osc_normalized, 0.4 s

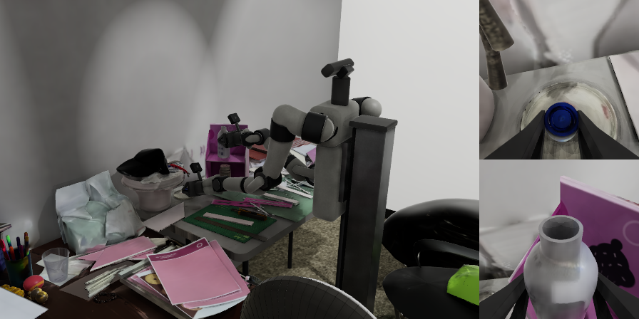R 578 -116 236, 95 -17 -26, -18 -98 -1, 53. L 653 66 32, 92 -7 -38, -15 -97 -17, 28. Camera -665 1463 871, 56 -76 -34, -81 -59 0

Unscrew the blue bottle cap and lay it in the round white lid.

[0.000, 0.004, -0.027, 0.004, 0.001, 0.001, 0.71, 0.036, -0.004, -0.018, 0.001, 0.001, -0.001, 1.00]
